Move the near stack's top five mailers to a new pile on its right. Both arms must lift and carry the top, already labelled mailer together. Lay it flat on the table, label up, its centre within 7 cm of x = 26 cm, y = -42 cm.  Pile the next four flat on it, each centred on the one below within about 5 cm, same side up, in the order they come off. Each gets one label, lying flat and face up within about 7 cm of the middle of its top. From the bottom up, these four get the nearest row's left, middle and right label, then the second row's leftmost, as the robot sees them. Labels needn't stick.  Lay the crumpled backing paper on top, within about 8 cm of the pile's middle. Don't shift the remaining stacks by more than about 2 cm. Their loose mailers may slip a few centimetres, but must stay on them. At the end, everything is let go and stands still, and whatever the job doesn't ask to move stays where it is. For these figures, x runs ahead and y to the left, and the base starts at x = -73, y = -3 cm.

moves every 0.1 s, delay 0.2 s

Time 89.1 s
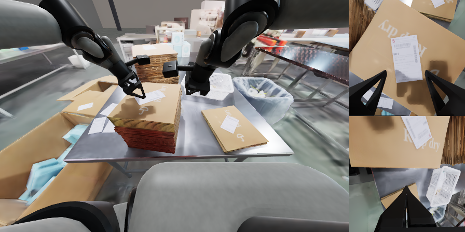C546 R513556330479591536505464593000e592495274 L463561343539590518539501408088e422500250

R494507500e493497504 L455500495502523510500
R494504500 L458502495501521509500
R494501501 L461499497502519509500
R495502500 L469499498501515507500
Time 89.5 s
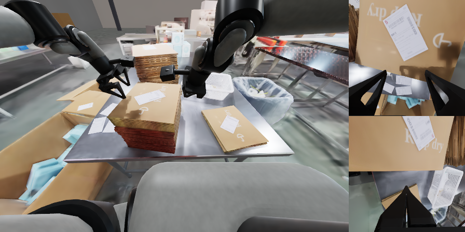C546 R511559330479591536506465593000e590495276 L446560342531594510505509401088e421501246

R496502501 L477501497500510505500
R498502499 L488500499500505503500
L494499499
L497498500
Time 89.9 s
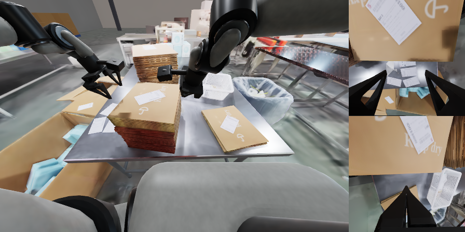C546 R509559330479591536505464593000e589495277 L437560341525597507486511402088e420502246

L497499500
L497499500
L497499500
L498499499
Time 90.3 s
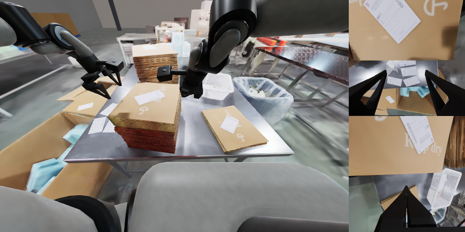C546 R509559330479591536505464593000e589495277 L436560341524597506484511402088e420502246

hold
hold
hold
hold
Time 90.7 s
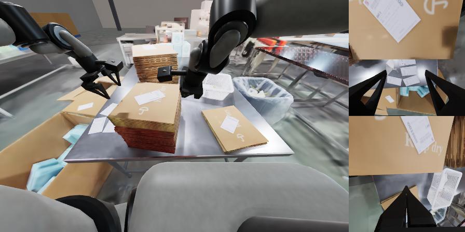C546 R509559330479591536505464593000e589495278 L435560341524597506484510402088e420502246

R500506508 L501505508500500500460
R500512516 L502512515500499500460
R501516521 L504517520500499499460
R499516519 L507518521500500499460
R499516515 L504516518500499500462
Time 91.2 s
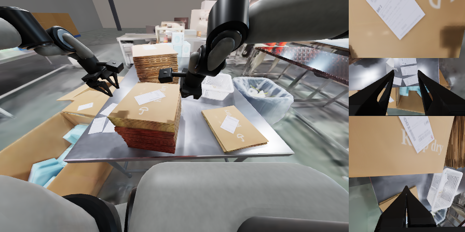C546 R510563334479591537506464593000e588497280 L434563343524597506485510402046e420503249

R499516511 L504515514500499500477
R498513506 L503513508
R498511503 L502512505
R498509502 L502511502
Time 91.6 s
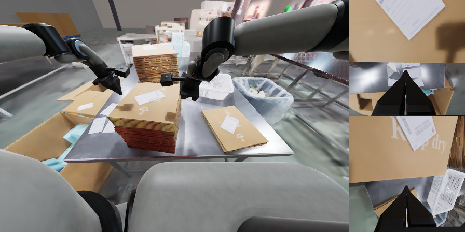C546 R510569340479591536506465593000e587500284 L436569349524597506485509402000e420505256

R499509502 L502511501
R496505503 L505509500
R493501503 L507505500
R491498504 L511502500
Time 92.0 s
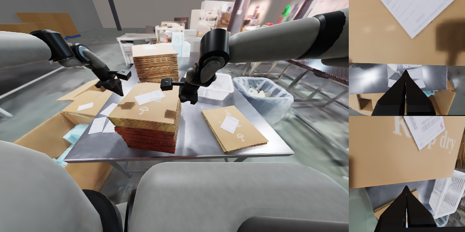C546 R509573339479591535506465594000e587503286 L436572350524597507486510402000e420506257

R491498503 L512501499
R491497503 L511501499
R491497502 L511499500
R490493501e493503508 L511495500
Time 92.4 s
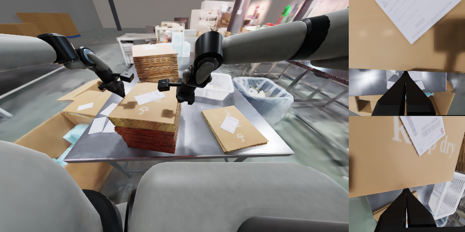C546 R507574340479591536505465593000e585504288 L438574349524597506486509401000e420506257

R488489500e493502507 L514492498
R485482499 L516484496
R482477496 L519480494
R481474494 L521479492500503498500
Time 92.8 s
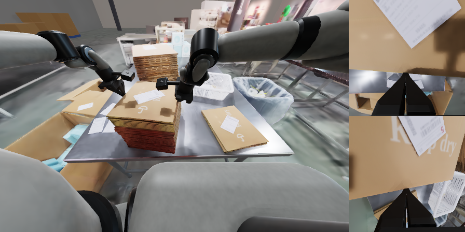C546 R506573341482592536507465593000e583504289 L438572349522597507489510401000e420505256

R481473492501497502500 L522479491499504497500
R481481492501497502500 L523487493499504496500
R482487494501496503500 L523495496499505496500
R482492496501496503500 L524499498499505496500
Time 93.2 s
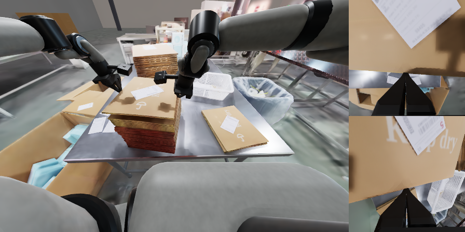C546 R505567341483592536509465593000e582502289 L438565347520598508491510401000e421503253

R483491496501496503500 L524499498499505496500
R483491496501496503500 L524498499499505496500
R483492496501496503500 L524498499499505496500
R483491497502496503500 L524499498499505496500
R483491497502496503500 L524498499500505496500
R494491498502495503500 L535498498500504497500
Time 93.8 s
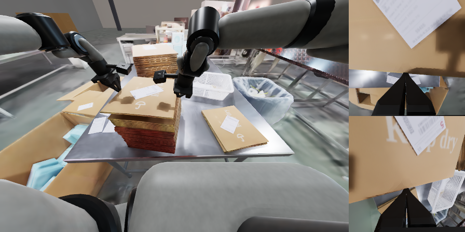C546 R505566340484592536510466593000e582502288 L437565347520598508491510401000e421503252

R504491499501494503500 L546498498500503497500
R523492500501493503500 L564497497500503496500
R534491502502492503500 L575498497500503496500
R544490502502492502500 L585498495500503496500
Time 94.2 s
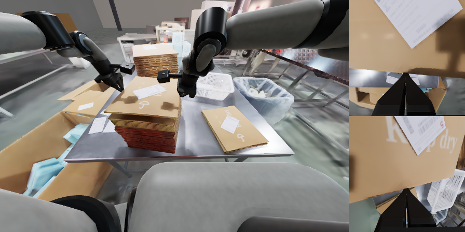C546 R508566341483592535509466593000e584501287 L441564347519598509493510401000e421502252

R546489503502491502500 L587497494500503496500
R547489502502491502500 L587497493499503497500
R546490501502491501500 L586499491499502498500
R546491501502491501500 L586498490500502498500
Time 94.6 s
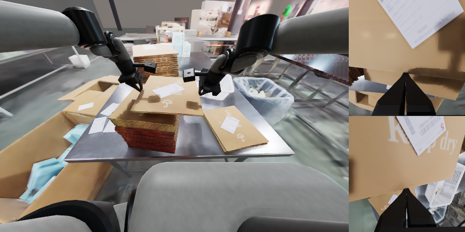C546 R533566344480591535503464593000e600499268 L465564347520597511500512401000e425500258

R545492501501491501500e518506465 L585497489500503497500
R546494502501491501500e515507470 L587496489500504497500
R545498501500491501500 L586497488499503498500
R544504500499491501500 L585502487499503498500
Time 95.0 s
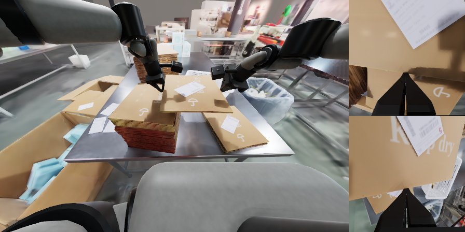C546 R557563347478590537497461592000e608500251 L489564348520597514507512401000e432499270

R541507501499490501500 L583506487500502498500
R537517501499490501500 L579517486500502498500
R534523501499490501500 L577524484499502498500
R527531500499491502500 L570531485499503497500e543524536
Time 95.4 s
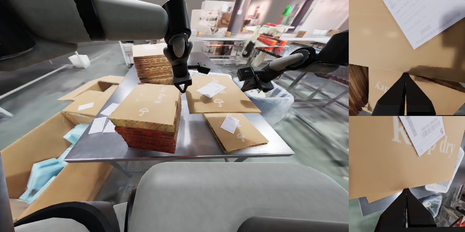C546 R582566349476590536491461592000e611503244 L514566347518597516512514402000e445502285

R523535501500492502500 L566534485499503497500e543526530
R515541501500492502500 L558540485499503497500
R511545501500492502500 L555543484499503497500
R504549502500491503500 L548548484498503497500
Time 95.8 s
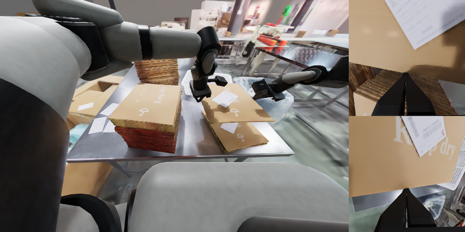C546 R601579348475591534487462592000e613507247 L534580346517597518516515402000e459512298

R501551503500491503500 L545549484498502497500e534531513
R500549504500492503500 L544546484499502496500e533529508
R500548504500493503500 L544542485500502496500
R497541504500493503500e505527520 L541534486500502496500
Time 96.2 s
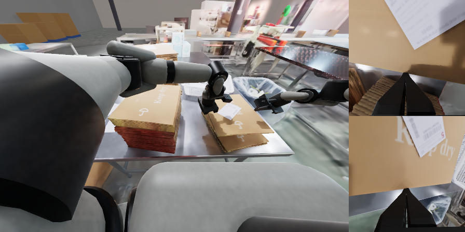C546 R613598348474591533483462591000e615514254 L545600344515597517517515403000e470526305

R493536503500493503500e504526517 L537529487500502496500
R489527501500494504500 L533518490500503495500
R488523499499495504500 L530510491500503495500
R487512504500495504500 L518501491501503496500
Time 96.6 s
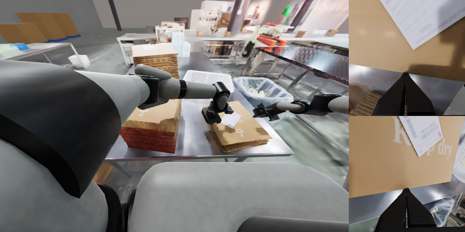C546 R620612349474591534481461590000e617522261 L553616342515597517519514403000e479536307

R489504508501495503500 L509494491501503496500
R495501508500495503500 L501493491501502496500
R500501507500496502500 L493495493
R506500504 L489495495
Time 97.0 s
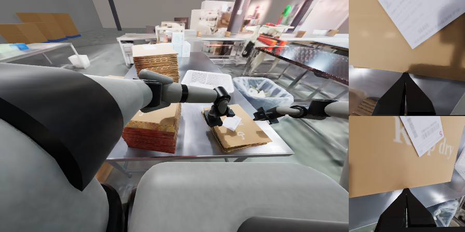C546 R622617349471590533480461590000e617526263 L555619340517597517517514403000e479539307

R512498501 L486496496
R514491496 L488491495
R510487491 L494485489
R507479485 L500478484
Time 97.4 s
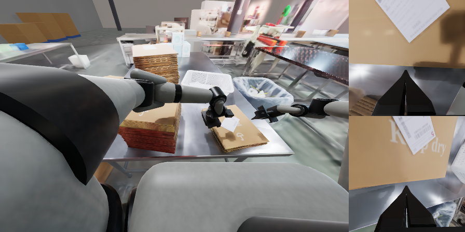C546 R624616351468589533479459589000e617528265 L552617337520597517517514402000e474538307

R508472482 L501474483
R506478489 L500483490
R504489496 L499493496e502488499
R500498499 L497499500e502490499
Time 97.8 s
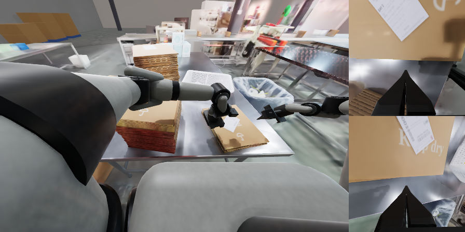C546 R626610346469589533478460589000e617524261 L553610331521596517517513402000e472536307

R498499499 L497499501
R498499499 L498500500
R498499500 L498501499
hold
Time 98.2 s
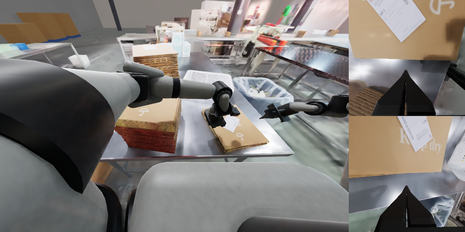C546 R628608345469589533478460589000e617522260 L553608331521596518517514402000e472534306

hold
hold
hold
hold
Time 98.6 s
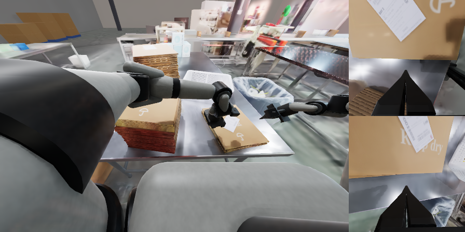C546 R627608345469590532478461589000e617522260 L553608331520596517517514402000e472534306

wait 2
R496496501 L495490503500501500540
R492493501 L490480506500501500540
R487488502 L481464512500500500540
R488486501 L477451518501500500540e481455489
R485482502 L470442523502500500540e477447483
R481480502 L468437524503500500532
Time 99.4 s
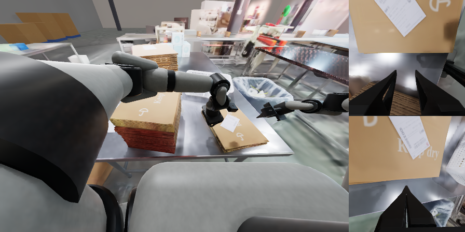C546 R622606346468590531477461589000e617520259 L547601333520597515516511402049e467526305

R475477503 L467436524502499499515
R474475504 L464438522502499500505
R473475503 L454446521
R472475502 L448453519502498500500e472465462
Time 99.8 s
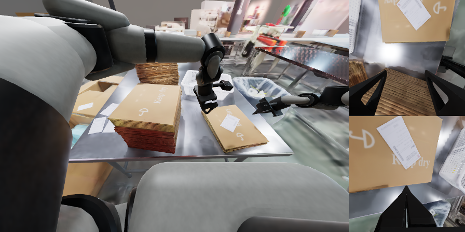C546 R612599347469590531477461589000e616516255 L535578341520597515517512402088e458508296

R471476501 L439467517502496499500e467474461
R471476501 L433479514502494500500
R471477500 L428491511502494499500
R470478499 L429497508501494499500
